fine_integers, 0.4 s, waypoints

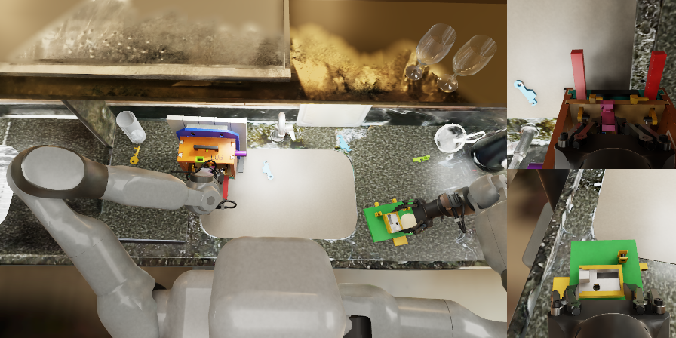R 271 -491 88, -11 48 -87, 98 22 -1, 65. L 427 120 131, 51 -1 -86, 3 100 0, 20. Camera 50 -5 1217, 33 -1 -94, 1 -100 1
27123,-49057,8817,-16917,-21044,-4419,6454,42712,11991,13105,426,26106,-49,1959

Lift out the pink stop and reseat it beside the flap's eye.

27132,-49091,8820,-16909,-21015,-4536,5156,42638,11945,14061,435,26184,-81,640
